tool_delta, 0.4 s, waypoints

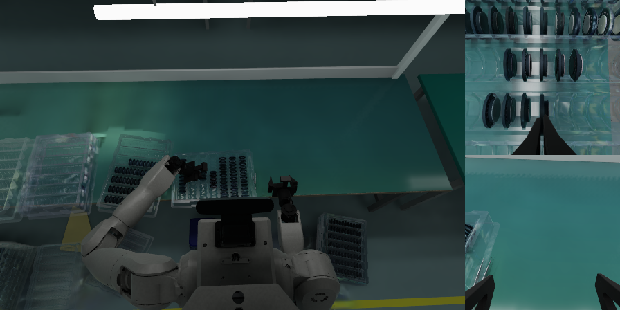R 254 1232 479, -3 37 93, 100 -3 4, 89. L -146 1291 507, 53 85 3, 6 0 -100, 3. Camera 1361, 1 90 44, 100 -2 0

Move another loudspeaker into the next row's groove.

R498500500 L497500506500501500497
